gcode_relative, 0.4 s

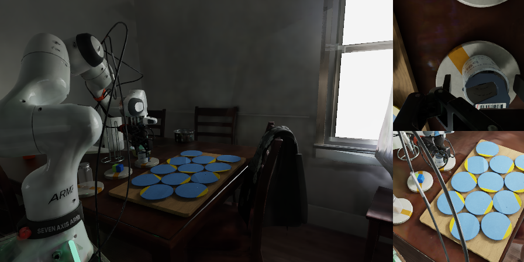R 523 443 53, -1 -1 -100, -10 99 -1, 80. Camera -123 -622 437, 69 69 -21, 70 -71 -4

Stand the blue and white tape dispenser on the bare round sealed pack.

G91 G1 X0.3 Y-0.2 Z79.0 A0.0 B0.0 C0.0 S79.6
